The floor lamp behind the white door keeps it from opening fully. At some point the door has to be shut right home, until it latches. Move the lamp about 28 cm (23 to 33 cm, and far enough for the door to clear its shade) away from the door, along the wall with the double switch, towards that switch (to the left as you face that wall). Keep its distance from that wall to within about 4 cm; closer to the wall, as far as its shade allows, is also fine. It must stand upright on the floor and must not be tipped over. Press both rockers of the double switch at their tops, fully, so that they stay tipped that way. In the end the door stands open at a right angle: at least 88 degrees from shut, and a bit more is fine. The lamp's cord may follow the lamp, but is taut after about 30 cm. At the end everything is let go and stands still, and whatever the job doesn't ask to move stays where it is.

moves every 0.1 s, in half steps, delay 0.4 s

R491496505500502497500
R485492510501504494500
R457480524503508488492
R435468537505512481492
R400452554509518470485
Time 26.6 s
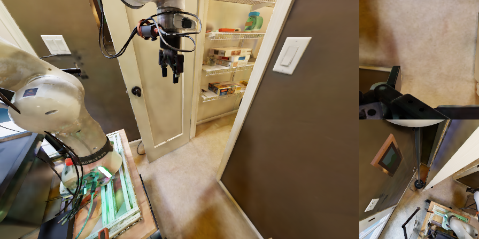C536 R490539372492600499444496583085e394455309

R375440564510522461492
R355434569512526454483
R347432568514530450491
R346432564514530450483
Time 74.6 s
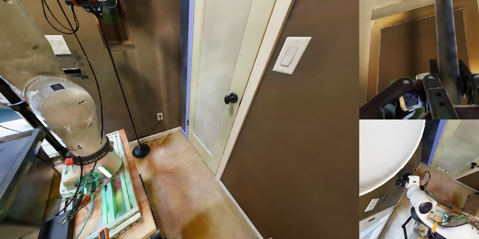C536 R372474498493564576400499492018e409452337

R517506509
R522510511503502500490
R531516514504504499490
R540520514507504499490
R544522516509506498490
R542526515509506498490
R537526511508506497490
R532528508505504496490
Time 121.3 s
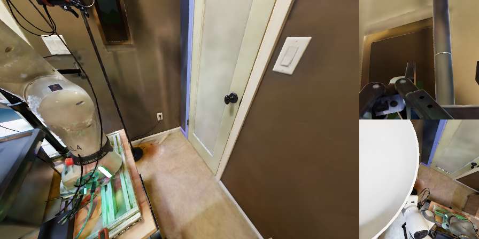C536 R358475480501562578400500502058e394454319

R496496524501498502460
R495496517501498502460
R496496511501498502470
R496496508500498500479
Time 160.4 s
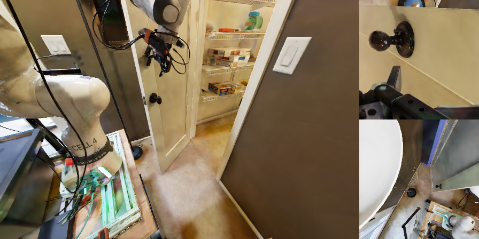C536 R462540417454586521426450545085e436456300

R415486567506528495500
R419486572508526497500
R425488573508524497500
R430490573505524496500
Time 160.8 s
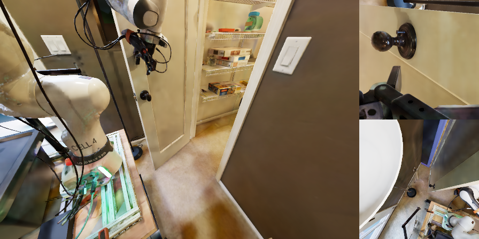C536 R445540427458587527431450553085e433455299

R438490573505522496500
R442488572505522496500
R448486572505520496500
R452482571505518496500
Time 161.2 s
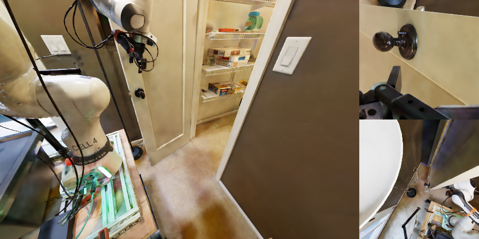C536 R432540436461587531436450559085e431454302

R456480570506518498500
R459480568506516498500
R464480564508516497500
R466478560508516497500
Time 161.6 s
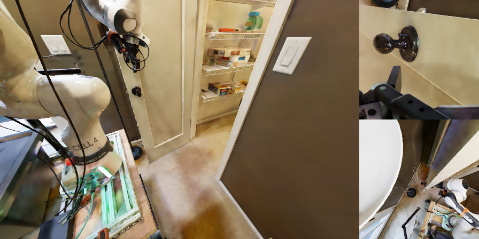C536 R423541444464587533441451564085e429453308

R470478555508514497500
R471476551506512498500
R476476547507512499500
R478476546507512499500
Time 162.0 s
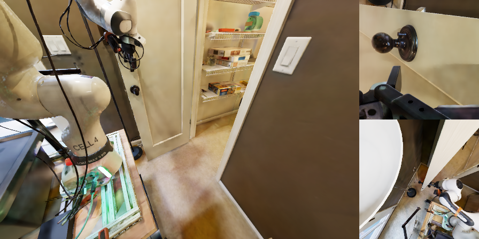C536 R418541451466587535444451567085e427451314

R480476539507510499500
R483476534507510499500
R486474527507508499500
R490474523509506498500
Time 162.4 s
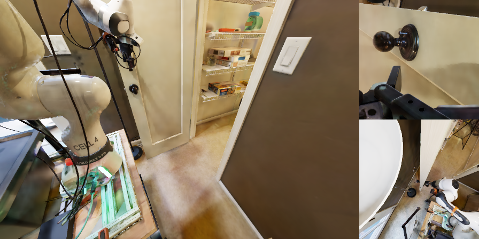C536 R414542456468588536446452569085e426451319

R492474519509506498500
R492474516509506498500
R491474515509506498500
R491474515507506499500
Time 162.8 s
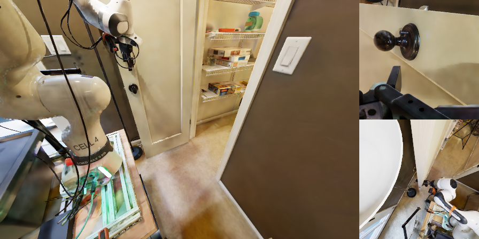C536 R413542458469588536448452571085e425451321

R493478511507504499500
R497482505
R500488500
R502494496
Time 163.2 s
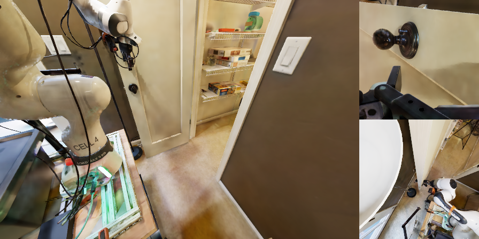C536 R412541460469587538448451571085e425451322

R503498495
R503502495
R503504495
R505506493
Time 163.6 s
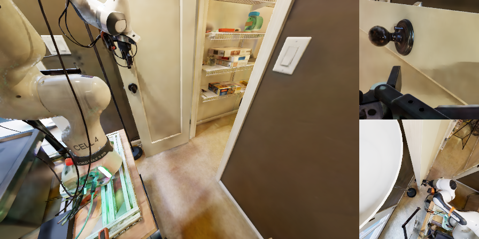C536 R411539461470586540449450570085e424451321

R505506493
R503506495
R503504495
R502502496
hold
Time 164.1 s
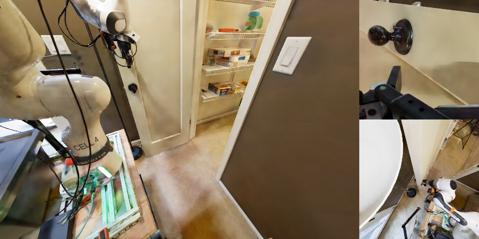C536 R411538461470586540449449570085e425451321

hold
hold
hold
hold
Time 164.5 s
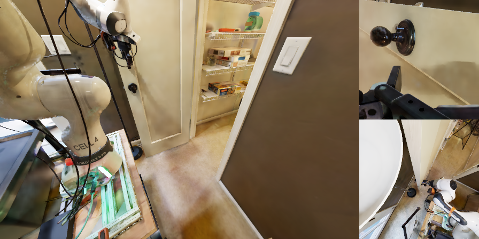C536 R411539461470586540449450570085e425451321

R502498493
R506496488
R512492467
R517486448
R525482422
R527476402
R524474399
R520474403
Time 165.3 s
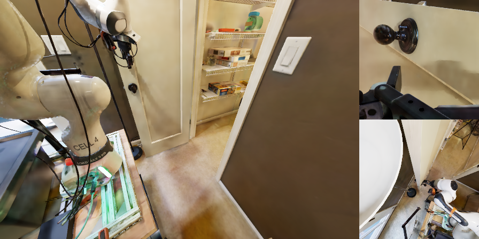C536 R413538459471587541449450570085e425451318

R510480423
R505486442
R500494464
R498498481
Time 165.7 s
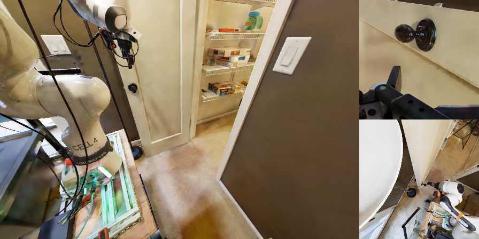C536 R418536448471587541448450569085e427453307

R495500491
R496502495
R496500498
hold
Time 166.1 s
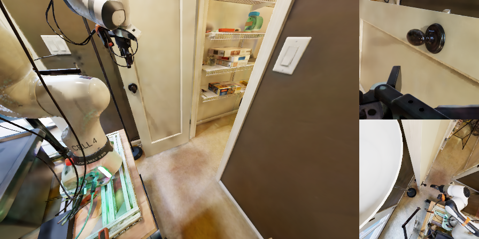C536 R420533440470586541449449569085e428455297

hold
hold
hold
R502496503
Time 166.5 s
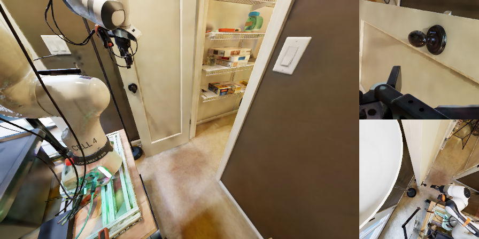C536 R419534439470586541449449569085e428456296

R502496503
R502498503
hold
hold
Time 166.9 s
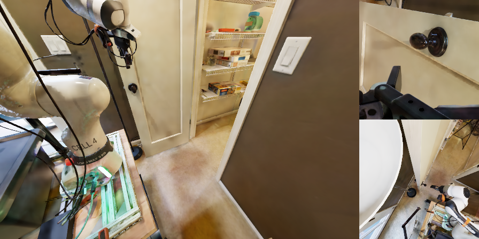C536 R419534439470586540449450570085e428456296

hold
hold
hold
hold
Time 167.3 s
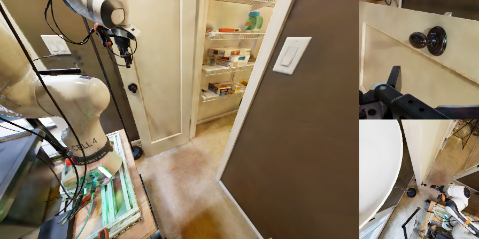C536 R419533439470586540449450570085e428456296

hold
hold
hold
hold
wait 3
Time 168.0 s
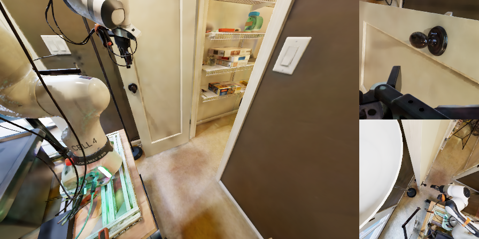C536 R419533439470587540449450570085e428455296

hold
hold
hold
hold
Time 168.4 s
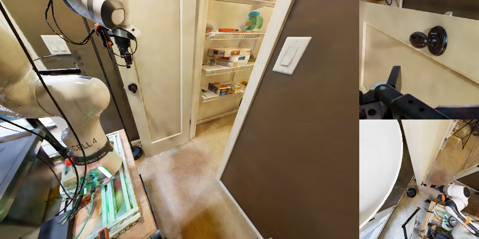C536 R419533439470587540449450570085e428455296

done
